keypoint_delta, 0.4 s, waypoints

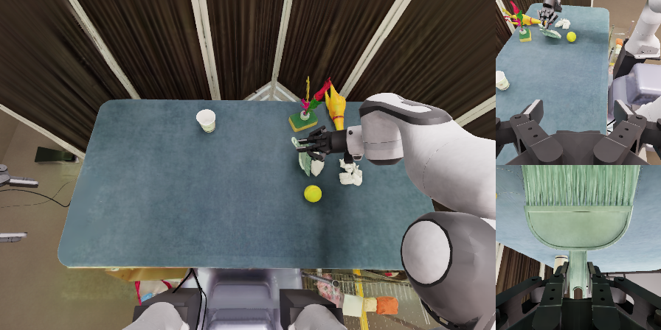R 205 716 359, -81 56 16, -20 -1 -98, 21. L -392 410 74, 71 70 9, 13 0 -99, 85. Camera 849, 1 93 37, 100 -1 0

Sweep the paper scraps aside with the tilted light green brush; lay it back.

R553499478499501487507501528 L500500500500500500499500500
